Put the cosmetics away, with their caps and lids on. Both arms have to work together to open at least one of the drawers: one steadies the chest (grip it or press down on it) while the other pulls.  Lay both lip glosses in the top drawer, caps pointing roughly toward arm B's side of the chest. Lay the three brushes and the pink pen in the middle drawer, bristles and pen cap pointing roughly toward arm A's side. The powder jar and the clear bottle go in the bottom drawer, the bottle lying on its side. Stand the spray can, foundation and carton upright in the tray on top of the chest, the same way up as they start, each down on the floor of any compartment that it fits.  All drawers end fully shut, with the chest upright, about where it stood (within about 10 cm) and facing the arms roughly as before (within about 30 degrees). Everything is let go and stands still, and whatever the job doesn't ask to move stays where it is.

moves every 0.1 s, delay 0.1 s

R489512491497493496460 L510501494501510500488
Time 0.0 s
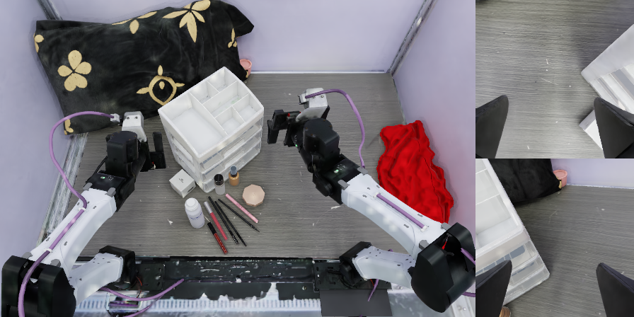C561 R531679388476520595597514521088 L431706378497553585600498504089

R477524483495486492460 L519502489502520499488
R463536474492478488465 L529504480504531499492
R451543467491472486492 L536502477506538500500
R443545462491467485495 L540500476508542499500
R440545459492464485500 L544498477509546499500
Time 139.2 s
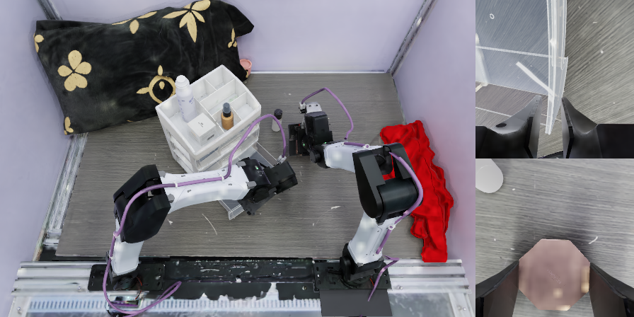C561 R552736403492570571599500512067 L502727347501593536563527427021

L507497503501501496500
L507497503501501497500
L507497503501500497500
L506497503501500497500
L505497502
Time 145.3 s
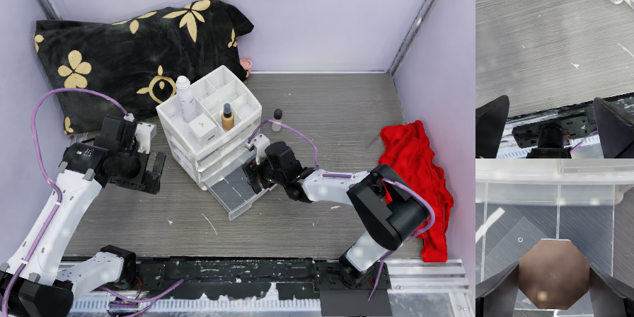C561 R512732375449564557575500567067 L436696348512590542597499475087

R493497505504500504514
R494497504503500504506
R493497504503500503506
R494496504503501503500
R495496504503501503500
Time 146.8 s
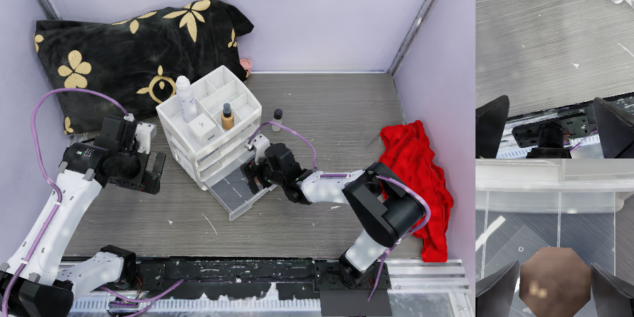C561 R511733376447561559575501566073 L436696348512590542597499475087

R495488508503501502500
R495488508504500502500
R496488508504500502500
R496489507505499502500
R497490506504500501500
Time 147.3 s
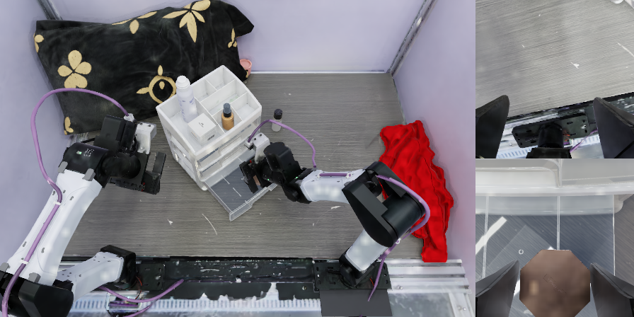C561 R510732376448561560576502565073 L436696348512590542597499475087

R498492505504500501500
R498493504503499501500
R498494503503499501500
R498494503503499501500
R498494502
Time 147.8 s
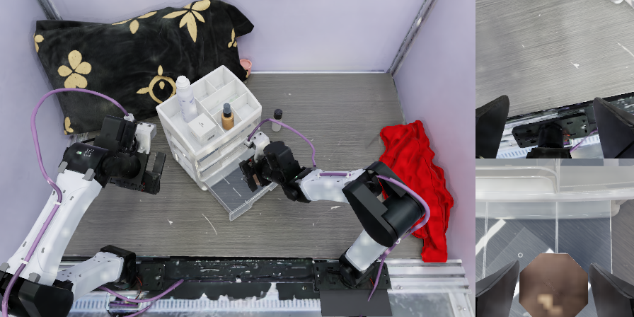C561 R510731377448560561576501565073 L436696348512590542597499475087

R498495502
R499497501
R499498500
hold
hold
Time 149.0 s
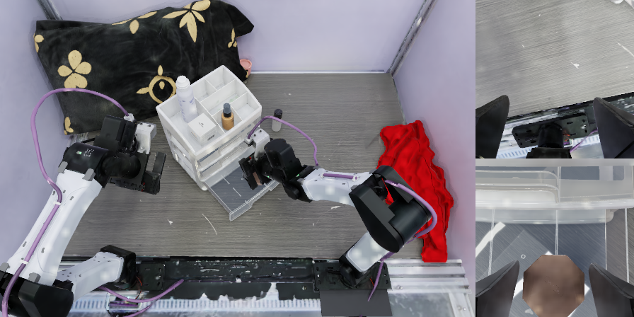C561 R510725377447558562576500565073 L436696348512590542597499475087

R501453503503497506500
R504463510506496510500
R514483513508494514483
R521492518510492518483
R538505526511491520488
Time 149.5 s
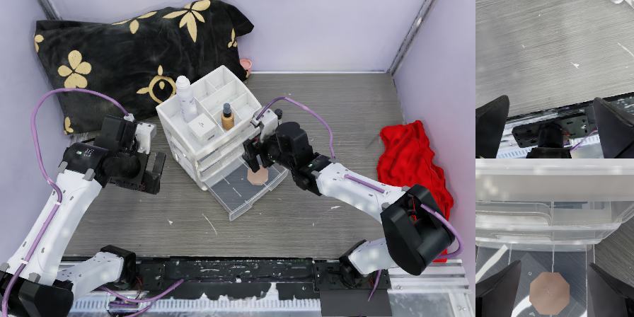C561 R510705382439543567574502567062 L436696348512590542597499475087

R547510532512489522500
R553506545517488521500
R553504550521487518500
R542505543523486513500
R534505537525486509500
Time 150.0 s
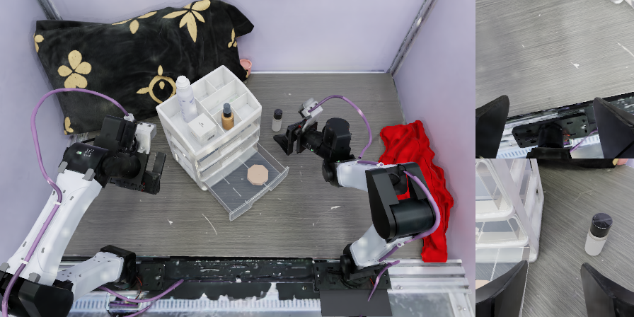C561 R534711401432519571573510568056 L436696348512590542597499475087

R521508531521488506500
R515516527516492504500
R502521517509494503500
R495522511503495502500
R494515504500496502500
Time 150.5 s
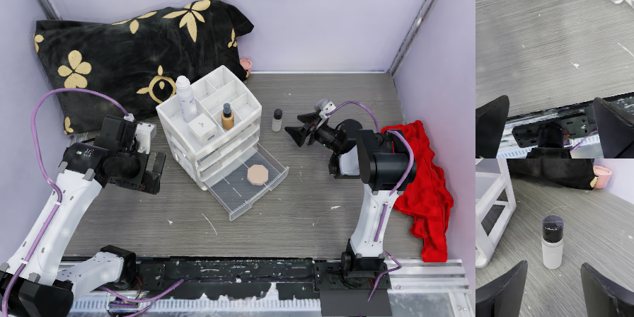C561 R542718414426502568568499574056 L436696348512590542597499475087

R497508501499497502500
R498507497498498502500
R498510496496498502500
R498512495495498502500
R498514495494498502500
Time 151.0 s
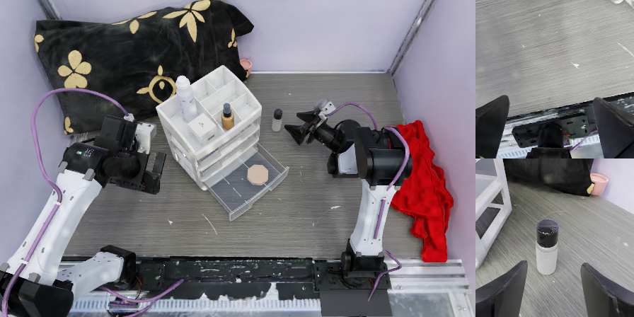C561 R542718416426498567567496574056 L436696348512590542597499475087

R498513496494498501500
R499509496496498501500
R500505498
R500504499
R501503500
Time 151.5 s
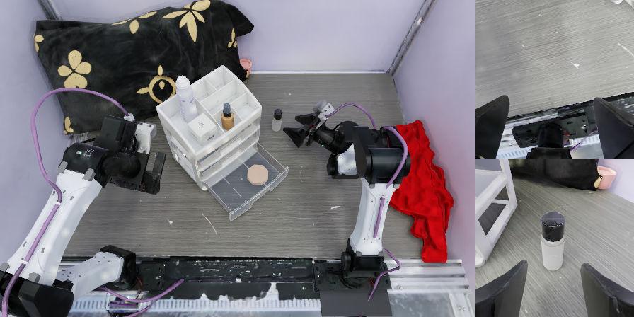C561 R541721414424500565565500576056 L436696348512590542597499475087

hold
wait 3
R493506507
R485511513
R479516518
R475518518499501499500
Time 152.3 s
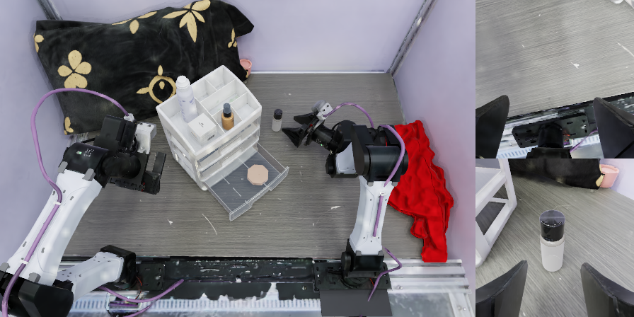C561 R539723416423500564564501577056 L436696348512590542597499475087

R480513516
R486508516500504499500
R492505514501504499500
R493505512501504500500
R495504508501503500500
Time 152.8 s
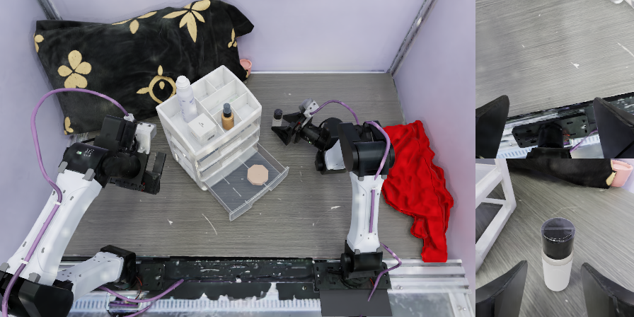C561 R532727421423501563563502577056 L436696348512590542597499475087

R497503505
R498499504
R499497504
R499497504
R499497504
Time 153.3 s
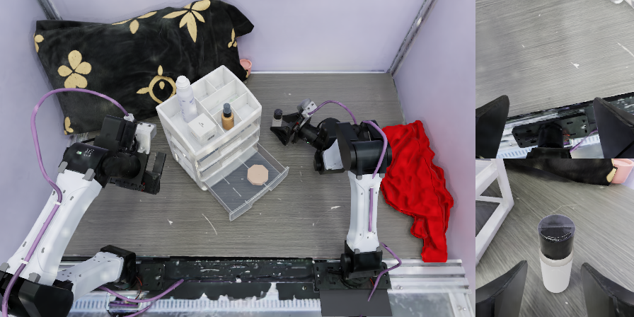C561 R531729422423501564564502577056 L436696348512590542597499475087

R499497503
R499498502
R499498501501501499460
R500498501501501499460
R500498501501500499460
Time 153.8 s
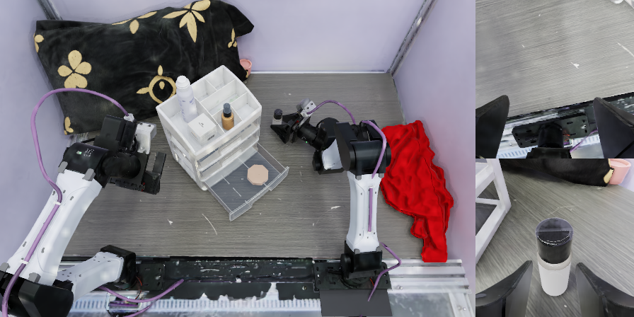C561 R531729422424501566566502576038 L436696348512590542597499475087

R500498500501500500470
R500498500501499500471
R500498500501499500471
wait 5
R501486497499500499490
R501474494497500499490
R501466490490501502490
R501460487484502505490
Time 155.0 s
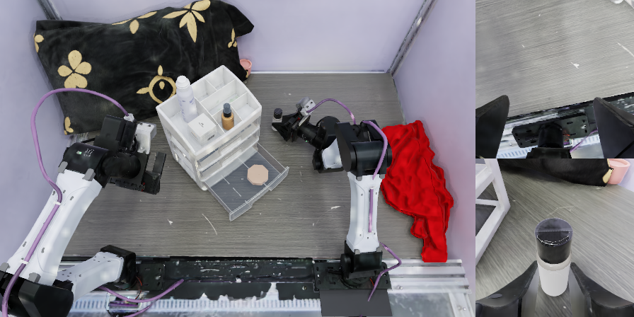C561 R531727423425502566566502575030 L436696348512590542597499475087

R502469472468504511490
R503484458451507516490
R505495437436513521490
R507497426428518523490
R503503419426526523490
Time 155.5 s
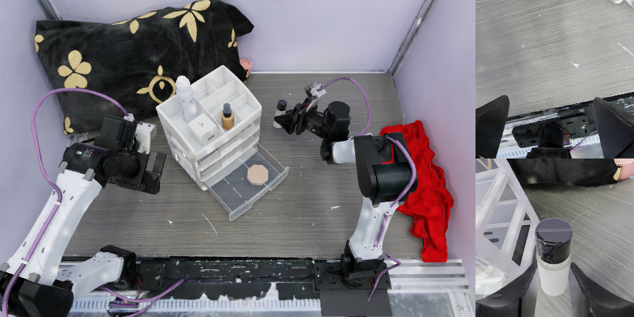C561 R531710413427515567567535566030 L436696348512590542597499475087

R498510418426531521490
R484520422430535515490
R476527428433537509490
R468538431436536501490
R466543435439535495490
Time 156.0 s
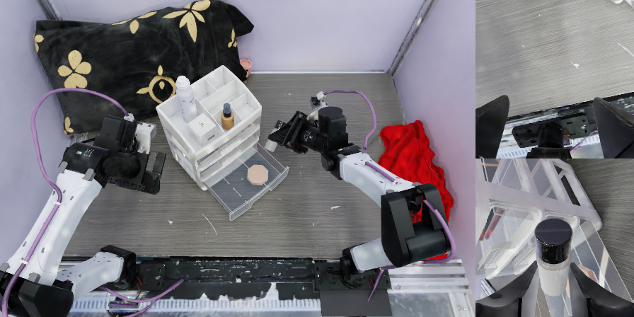C561 R524705386440549563566575504030 L436696348512590542597499475087

R463535446446534490490
R461529453451532486490
R462521467459530485490
R464515476466528485490
R469514488478524489490
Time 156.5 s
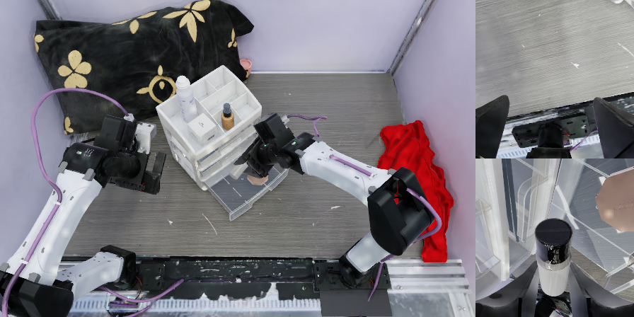C561 R500712368460583538566555449030 L436696348512590542597499475087

R470514497487519493490
R489535495491513494490
R504551494493510493490
R513555493494507493490
R515554494496506493490
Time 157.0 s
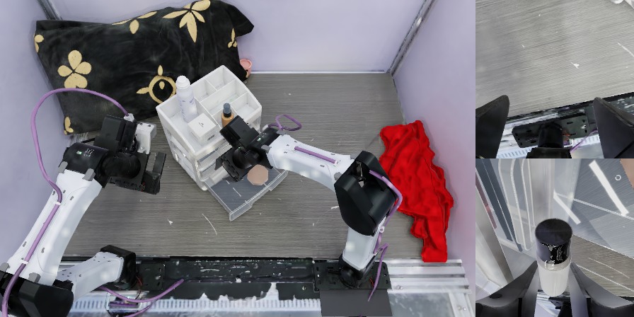C561 R489719366469590530561543433030 L436696348512590542597499475087

R511543496497505495490
R509534498499504497490
R509526497499504497490
R510524496498504496490
R511520496498504496490
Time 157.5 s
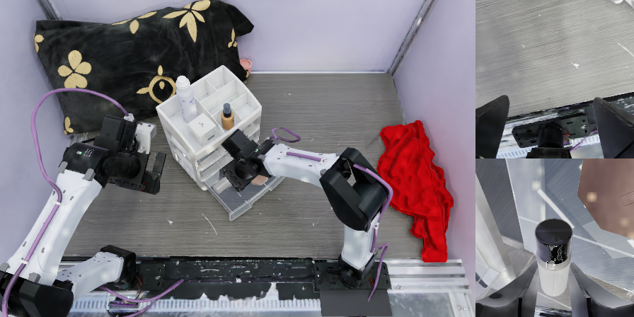C561 R490731365472592528561540431030 L436696348512590542597499475087

R511517496498503496490
R511515495498503495514
R511513495498503495514
R511513495498503495513
R512513495498503495500
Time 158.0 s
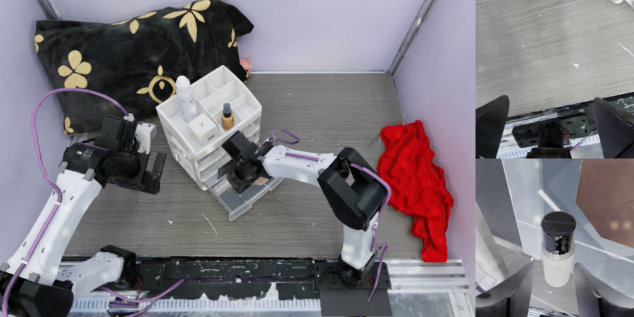C561 R490732365472591529561540431042 L436696348512590542597499475087

R512513494497503495500
R510511495497502496500
R506507497498502497500
R504502498
R502498499
